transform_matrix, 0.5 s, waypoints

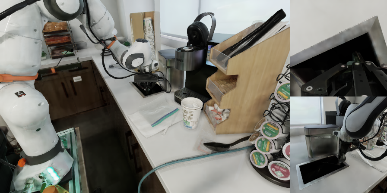R 562 267 11, 10 19 -98, -87 49 1, 2. Camera 201 -553 482, 33 80 -49, 90 -43 -8
matrix: -0.483 -0.870 0.100 0.562 -0.849 0.493 0.191 0.267 -0.215 0.007 -0.977 0.011; gripper: 0.002

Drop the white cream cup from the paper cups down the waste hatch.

matrix: -0.492 -0.863 0.113 0.568 -0.837 0.505 0.210 0.271 -0.238 0.009 -0.971 0.013; gripper: 0.036
